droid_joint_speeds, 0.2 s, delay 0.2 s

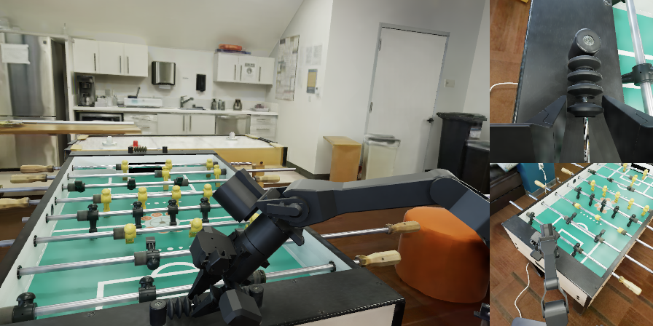R joints 19 143 127 -35 -14 -40, 581 242 140, 49 42 -76, 83 -50 26, 30. Camera 237 582 489, 59 -77 -22, -78 -62 6

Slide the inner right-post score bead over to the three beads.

[-0.01, -0.10, -0.06, -0.06, -0.01, -0.01, 0.47]
